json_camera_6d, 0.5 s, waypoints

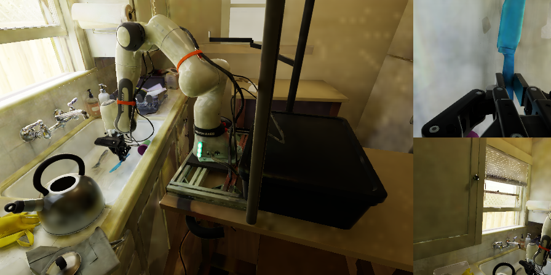R -482 120 1218, 0 86 52, -97 -13 21, 15. Camera 600, 0 -86 -51
{"arm": {"position": [-0.482, 0.120, 1.218], "rotation": [-0.244, 0.503, -0.829, -0.970, -0.125, 0.209], "gripper": 0.015}}

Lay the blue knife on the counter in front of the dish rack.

{"arm": {"position": [-0.373, -0.076, 1.174], "rotation": [-0.056, 0.471, -0.880, -0.994, -0.106, 0.006], "gripper": 0.000}}
